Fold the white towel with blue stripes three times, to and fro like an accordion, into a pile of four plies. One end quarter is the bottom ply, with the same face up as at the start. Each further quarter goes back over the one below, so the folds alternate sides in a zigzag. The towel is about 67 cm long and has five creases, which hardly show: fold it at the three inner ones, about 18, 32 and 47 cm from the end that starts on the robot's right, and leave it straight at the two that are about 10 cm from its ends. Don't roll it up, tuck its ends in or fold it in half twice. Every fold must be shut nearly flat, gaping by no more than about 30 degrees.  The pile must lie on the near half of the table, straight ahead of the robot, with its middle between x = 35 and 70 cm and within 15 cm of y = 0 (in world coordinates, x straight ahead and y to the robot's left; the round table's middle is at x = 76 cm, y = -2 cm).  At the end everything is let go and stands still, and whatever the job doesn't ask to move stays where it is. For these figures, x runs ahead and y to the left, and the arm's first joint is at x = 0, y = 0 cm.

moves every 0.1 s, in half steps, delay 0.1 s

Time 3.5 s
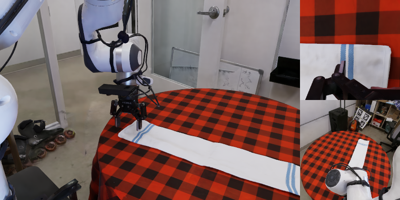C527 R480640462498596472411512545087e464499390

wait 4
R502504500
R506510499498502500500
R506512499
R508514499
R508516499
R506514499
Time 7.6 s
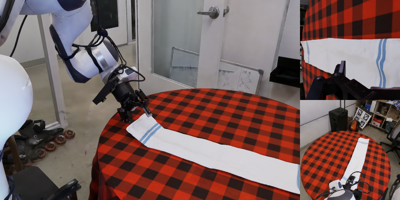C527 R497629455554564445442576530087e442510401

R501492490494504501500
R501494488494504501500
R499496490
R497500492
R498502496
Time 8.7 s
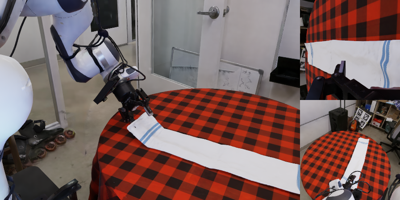C527 R498628454554561443443577529087e442511401

hold
hold
hold
R492506503500500500460
R487512507500500500460
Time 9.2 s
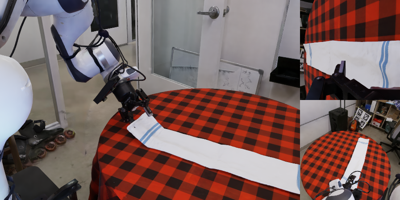C527 R497628454553562443443577529086e442511401

R481520512500500500460
R479524514500500500460
R481524516500500498460
R483524515500500496460
R485520513502500496460
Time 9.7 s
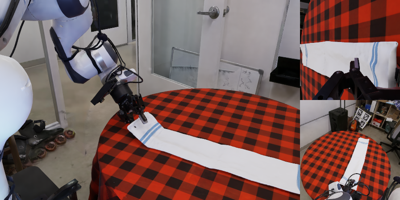C527 R494631455552563442441575529043e442513402

R487516513502500496461
R489498507504500502470
R490482503506500505479
R490448495514500521488
R487418487521500534495
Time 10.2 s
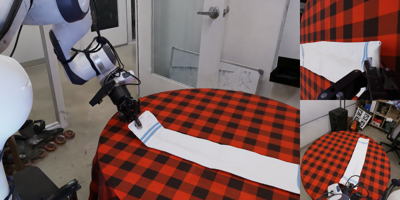C527 R492633457551564443440574530005e442513401

R481376471531500552500
R476344454538502563500
R466322437540502565496
R459316423539500561496
R452322414534500551496
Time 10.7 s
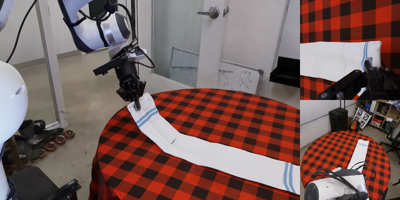C527 R490612457524586455421544543004e450489389

R446334410532498545496
R444344410527498536496
R446350414525500530496
R450350414518500523496
R452350412514502519496
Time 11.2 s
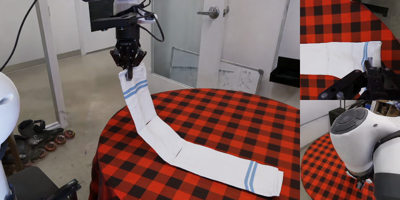C527 R483579447497596471413512548004e450464363

R452348414511502515496
R455348416509502511496
R461366421507502507496
R466384429504502504496
R475418442
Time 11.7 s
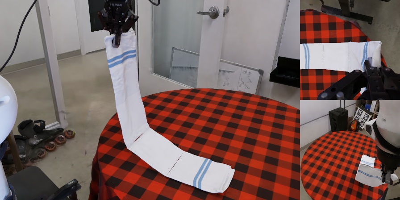C527 R475550436488596477413501549004e442455343

R482444453502502502496
R489476467
R494498474
R498510480
R500514482
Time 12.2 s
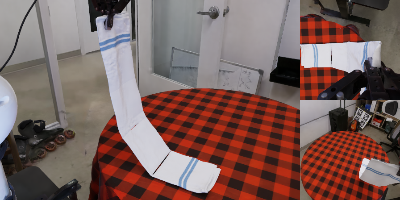C527 R472539431487597478413499548004e438453336

R501512484
R501510486
R501506488
R501504492
hold
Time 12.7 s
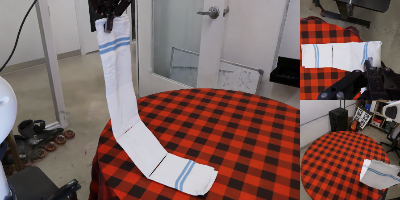C527 R472540429486596477413499549004e438453335

hold
R502500504
R503502506
R503502506
R502502504
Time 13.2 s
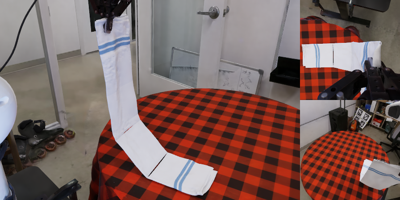C527 R472540428486597478413499549004e437452334

hold
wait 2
R517476492
R535452481
R563418464
R586388446498500498496
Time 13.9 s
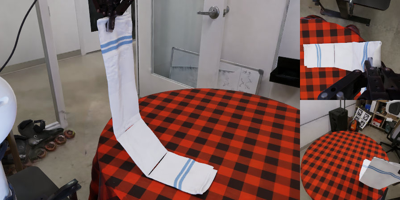C527 R475538428486597479414498550004e438452333

R609378432
R620382423
R631408416494496499496
R637432414494496499496
R643468413492496501496
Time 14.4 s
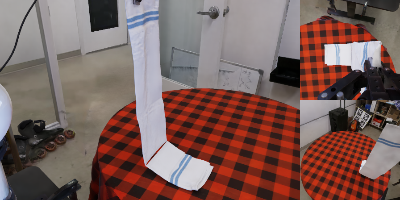C527 R495520416487597482414498552004e438452329

R643496413492496501496
R640530420490496501496
R636558424490496501496
R627586437492496499496
R618606444494494499496
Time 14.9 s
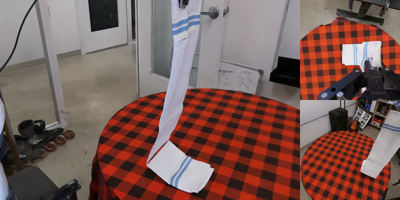C527 R520522400486597481415498552004e443452330

R577620463494494499496
R540626480494494499496
R483612511494494499496
R441594533494494499496
R406580554496496496496
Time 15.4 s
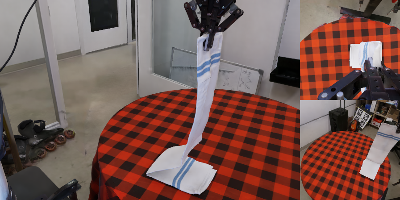C527 R530544395485597480414497551004e449454334

R383572568
R375582569
R375592563
R388604554
R400614547
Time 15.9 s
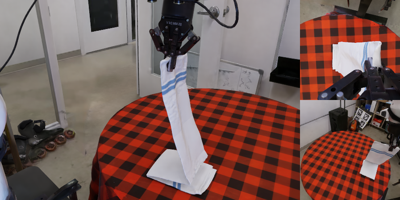C527 R511561408486597479413499550004e447454337

R434620528503502506496
R465624515505502514496
R521606488510502523496
R563586466515500531496
R598572449522498540496
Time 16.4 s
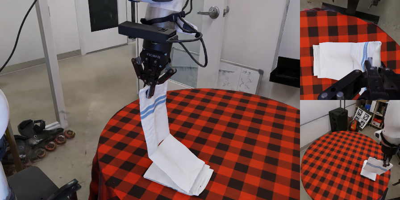C527 R501581411480596483414491551004e450456342

R613566442526498546496
R612576450531496552496
R603590457531494556496
R592608468531492560496
R584622475529492560496
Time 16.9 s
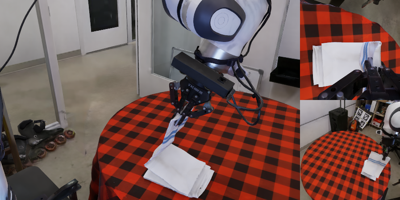C527 R519594398453588501422458547004e467464347

R579630481529492558496
R575634486529492556496
R562620495526492548496
R550602502524492542496
R535572511519492533496
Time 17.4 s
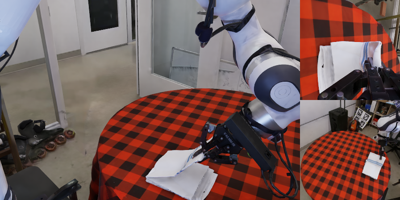C527 R531617390429569515440430538004e494487352

R526548518514492525496
R516522521509494515496
R510504521507494511496
R506492518505494508496
R503490516504496506496
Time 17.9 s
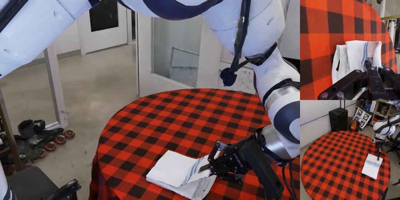C527 R535626390422560517447422532004e504503352

R499492512504496506496
R497494508503496508496
R497498506503496506496
hold
hold
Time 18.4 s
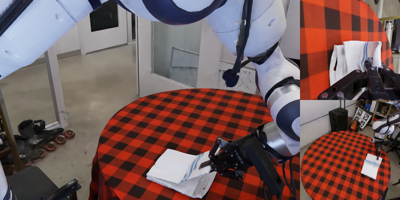C527 R535624392421558517448420530004e505504352

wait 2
R500496496
R500496496
R500498496
R500498496
R498498496
R498498498
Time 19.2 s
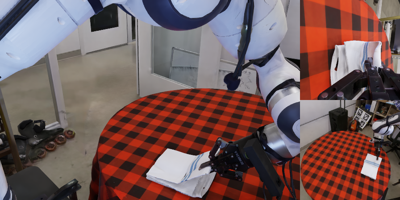C527 R535625392420558517449420530004e505506352

hold
hold
hold
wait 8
R500500498500502500540
R502500498500502500540
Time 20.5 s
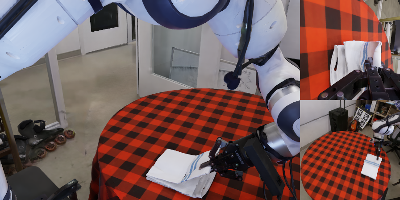C527 R535625392420558517448420530005e505505352

R504500498500500500540
R506502497500500500540
R508502495500500500540
R510502495500500500540
R529500483497502494540
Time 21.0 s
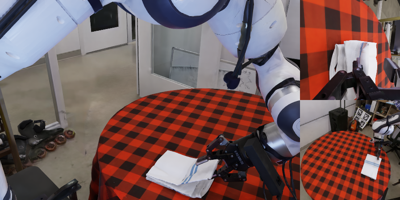C527 R535625392420558517448420530044e505505351

R548498474495502490539
R567478464488502479530
R583460459483502469522
R575420465474502458513
R562388473470502450505
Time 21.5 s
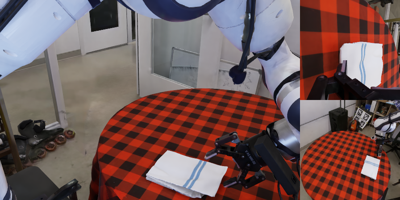C527 R543621386426565514441426533085e503501350

R533378487468502451500
R508380495470502452500
R490408499477502462500
R484436495483502471500
R487470491488504481500
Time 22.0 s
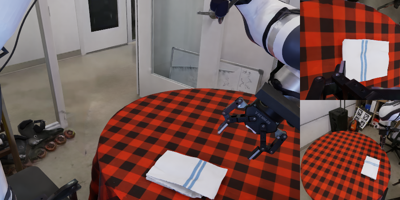C527 R550600385446584501424451542087e490481351

R495494488493504489500
R503508488496506494500
R509512491496504496500
R512512495496504496500
R514508499497504494500
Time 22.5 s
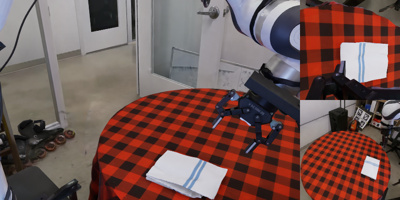C527 R548597384450586499422455543087e484475350

R512508501498504496500
R508506501
R504504502
R502504504
R502504502
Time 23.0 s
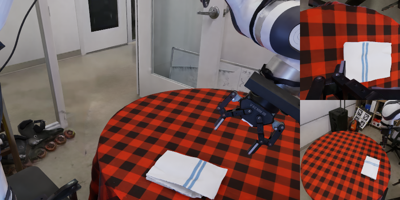C527 R549597384452587499422457545087e484475351

R502504502
R502502502
hold
R502498504
R502498504
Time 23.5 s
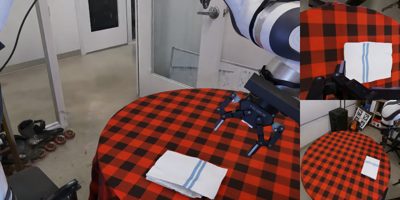C527 R549598384452587498422457545087e484476351

R502498504
R502498504
R502498504
hold
hold
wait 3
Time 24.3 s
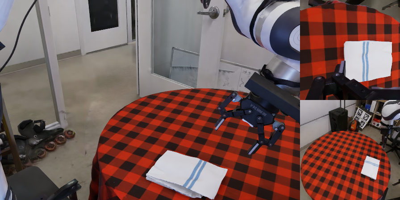C527 R549598384452588499422457546087e484476351

hold
hold
hold
hold
hold
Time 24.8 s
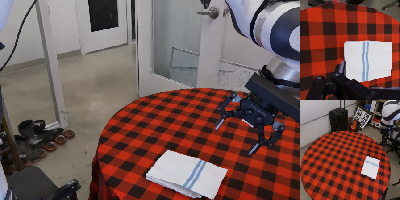C527 R549598384452588499422457546087e485476351

done
